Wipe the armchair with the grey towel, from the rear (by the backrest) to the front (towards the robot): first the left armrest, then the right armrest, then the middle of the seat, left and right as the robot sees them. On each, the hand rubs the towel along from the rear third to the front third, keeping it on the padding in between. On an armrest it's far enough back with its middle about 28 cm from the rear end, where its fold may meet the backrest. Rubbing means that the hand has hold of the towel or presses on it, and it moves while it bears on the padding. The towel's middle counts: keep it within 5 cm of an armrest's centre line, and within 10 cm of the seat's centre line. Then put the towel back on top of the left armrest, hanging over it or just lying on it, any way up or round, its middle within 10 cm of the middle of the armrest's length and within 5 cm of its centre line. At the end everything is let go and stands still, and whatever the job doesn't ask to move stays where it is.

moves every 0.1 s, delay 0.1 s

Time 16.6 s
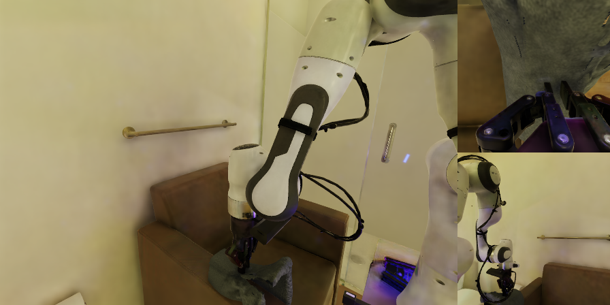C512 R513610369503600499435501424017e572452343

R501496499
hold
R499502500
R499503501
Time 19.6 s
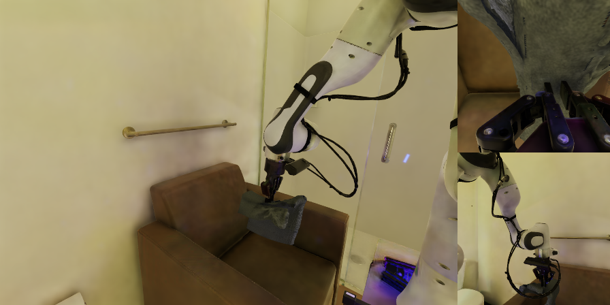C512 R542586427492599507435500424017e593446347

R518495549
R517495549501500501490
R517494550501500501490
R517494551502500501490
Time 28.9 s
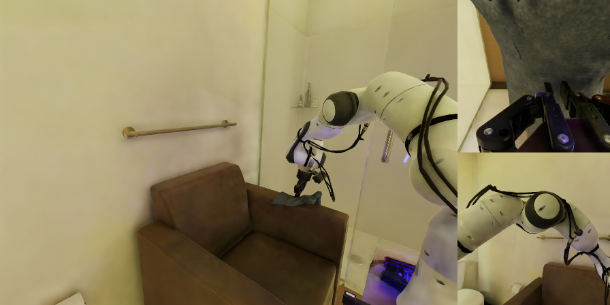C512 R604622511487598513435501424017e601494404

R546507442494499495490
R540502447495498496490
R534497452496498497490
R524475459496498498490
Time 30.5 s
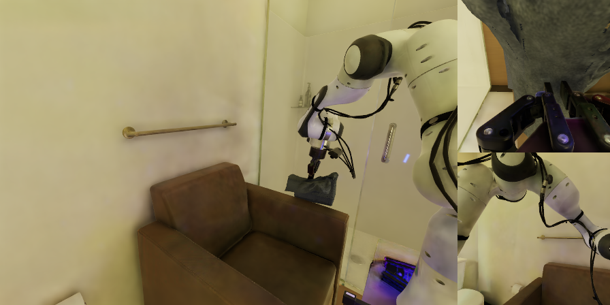C512 R608586491490599510436501423017e601463383

R450497478
R452505484
R455509489502501501490
R458514497
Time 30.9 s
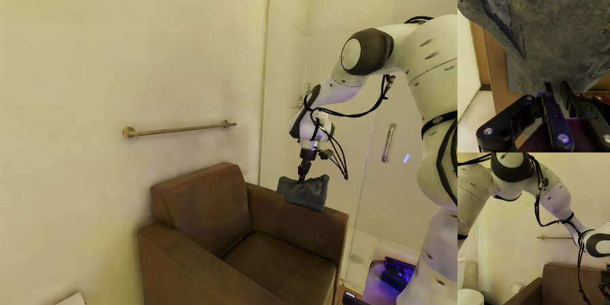C512 R594588486490599507437499423017e597462381

R460520504
R462523508502502501490
R464526515503501501490
R465526522503501501490
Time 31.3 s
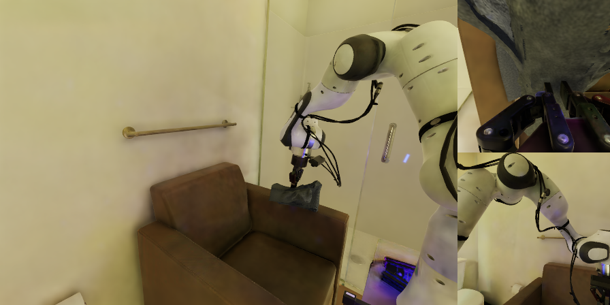C512 R584597484491599505436498423017e593466384

R466527525503501501490
R466529527503501502490
R467532528503501502490
R468534528503501502490
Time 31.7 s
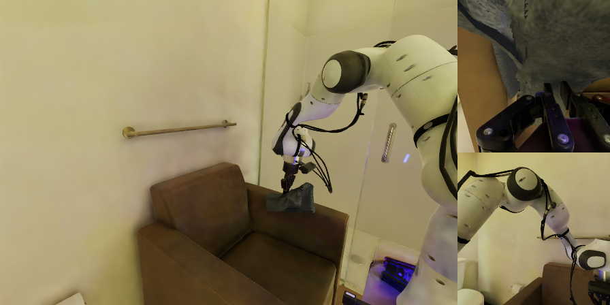C512 R576607488492600505436499423017e588474389

R468536530504501502490
R468536531504501502490
R467534532504500502490
R466534533505500502490
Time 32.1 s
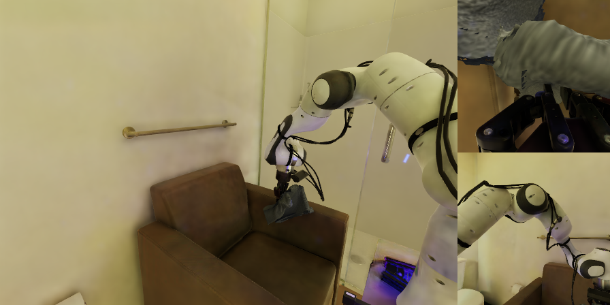C512 R570620491493600503435498424017e585484395

R465533534505500502490
R465532533505500502490
R464531524503501502490
R462529517503501503490
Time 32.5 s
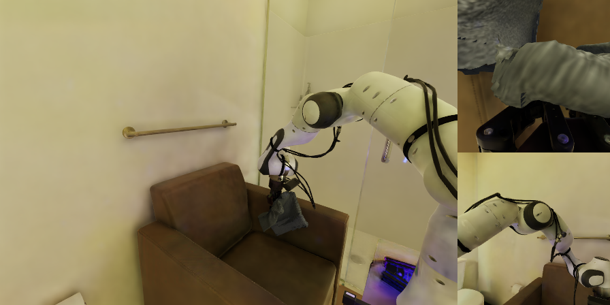C512 R563633497494600504436500423017e581497400

R460525505503501503490
R459521496503501503490
R459517490503501503490
R458512485503502503490
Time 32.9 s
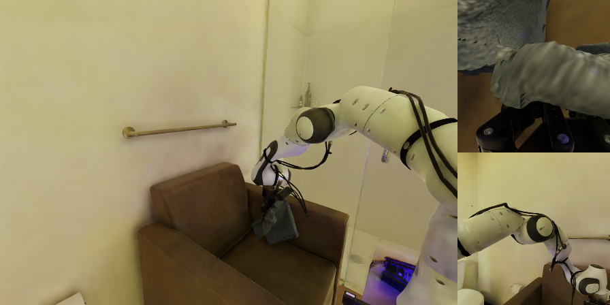C512 R555645495494600504437500423017e577508401

R457508480503502503490
R456507477503502504490
R457508473502502504490
R457508471502502504490
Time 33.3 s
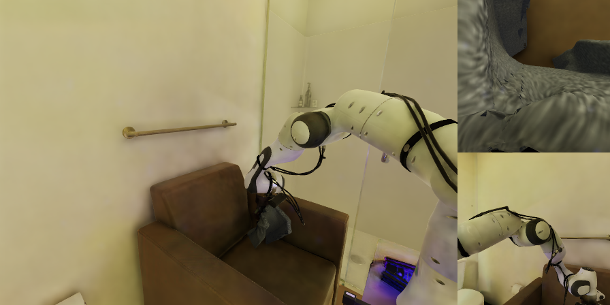C512 R545651489495600505437501422017e572511399

R458507470502502503490
R459507470502502503490
R459511465501502503490
R459516462500502503490
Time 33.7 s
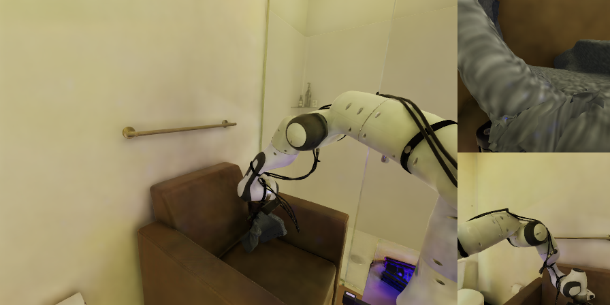C512 R535655483495600507437502422017e567512397

R461522460499502503490
R461528457498502503490
R462535453497502503490
R462544451496502503490
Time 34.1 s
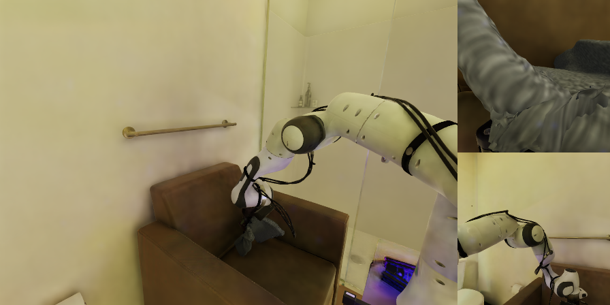C512 R527657478494599511437505423017e562514394

R463552450495502503490
R471547456495502502490
R473538473498502502490
R477520494501502503490
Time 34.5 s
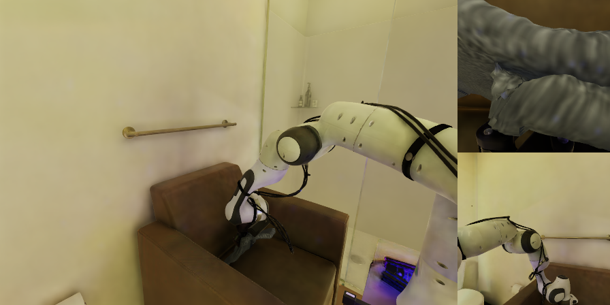C512 R519673464495600507437502422017e558523391

R480514498500502504490
R486513496499502503490
R490513494499502503490
R502507486499502503490
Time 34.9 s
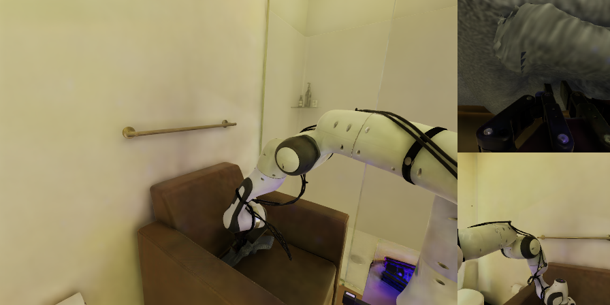C512 R518677463495600507437502422017e557528390

R512501478500502503490
R520495472500502504490
R529490466498502503490
R536485461497501502490
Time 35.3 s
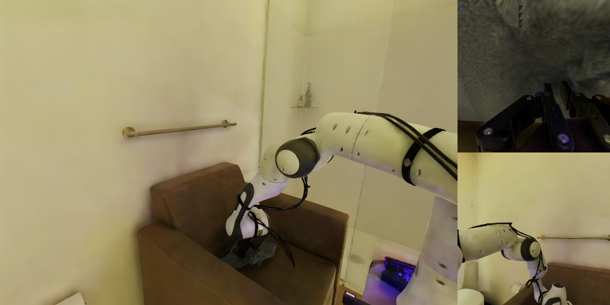C512 R521682460494599510436504423017e558529391

R541482456496501501490
R545482452495501501490
R548483449495501500490
R549484449495501500490
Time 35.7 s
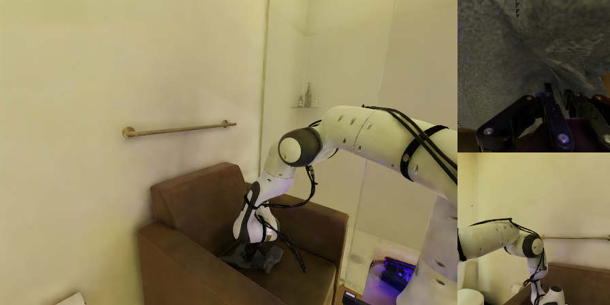C512 R530681453492599511436503423017e561523394

R551484448495500500490
R551485447495500499490
R552486448496500499490
R552487448496500499490
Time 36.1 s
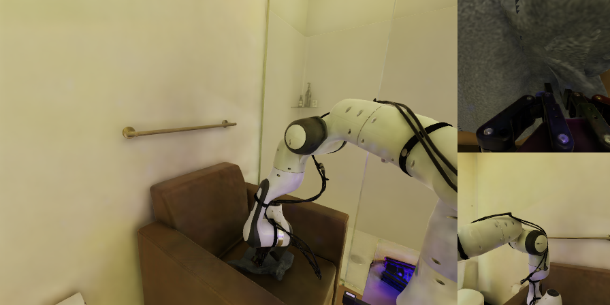C512 R541679444491599511435503424017e568518398

R552488447495499499490
R552488448495499499490
R552488449495499499490
R550488451496499499490
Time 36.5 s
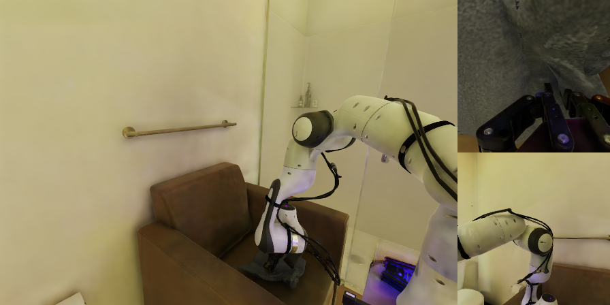C512 R552678435491599511435502424017e576515402

R545488455496499499490
R534489464496499499490
R523471474496499499490
R514452481497499499490
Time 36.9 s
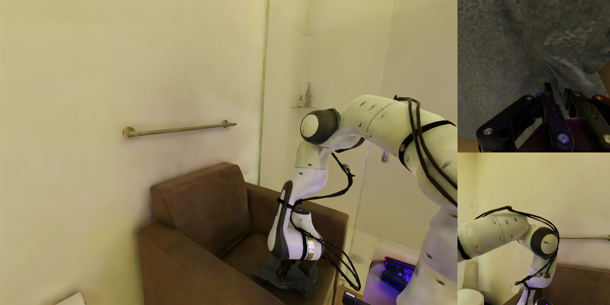C512 R562678426491599510435502424017e583513405

R509453486
R505457493
R502465497
R501472498
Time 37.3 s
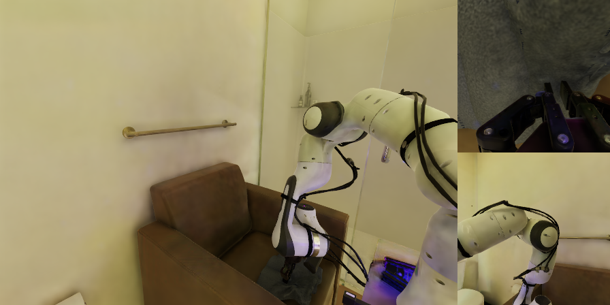C512 R564672422492599508436501423017e584508404

R501477498
R500479499
R500480501
R499483503
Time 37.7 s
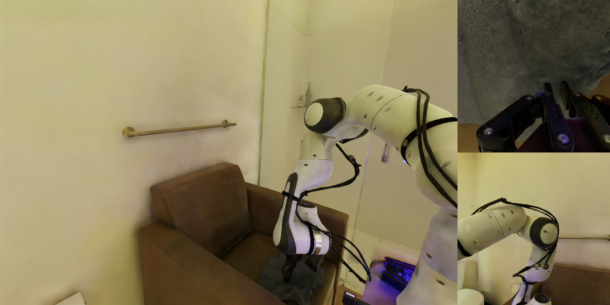C512 R565669421492599507436500423017e585504404

R499487505
R499493504
R499498503
R499502502
